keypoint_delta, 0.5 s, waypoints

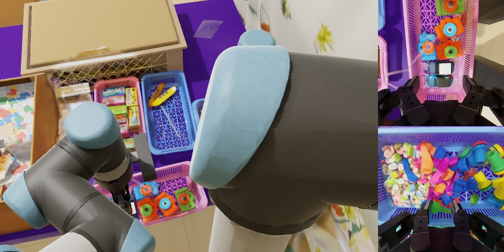R 140 768 492, 1 100 -4, 98 0 19, 31. L -148 709 274, 0 100 0, 28 0 -96, 69. Camera 806, 0 84 54, 100 0 0

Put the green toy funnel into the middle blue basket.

R485446500514500504485500499
